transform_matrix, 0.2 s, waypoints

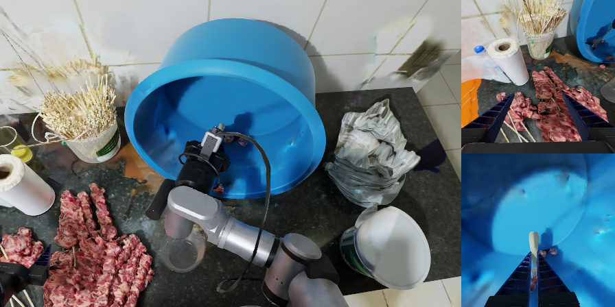R 593 -132 170, 86 -43 -27, -47 -88 -10, 12. L 343 331 196, 80 -19 -58, -25 -97 -2, 103. Camera 152 -9 959, 43 -17 -89, -15 -98 12
right matrix: 0.199 -0.469 0.861 0.593 -0.214 -0.878 -0.428 -0.132 0.956 -0.099 -0.275 0.170; gripper: 0.012
left matrix: 0.554 -0.247 0.795 0.343 -0.162 -0.969 -0.188 0.331 0.817 -0.025 -0.576 0.196; gripper: 0.103

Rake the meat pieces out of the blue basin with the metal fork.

right matrix: 0.207 -0.493 0.845 0.583 -0.228 -0.864 -0.449 -0.130 0.951 -0.100 -0.291 0.175; gripper: 0.000
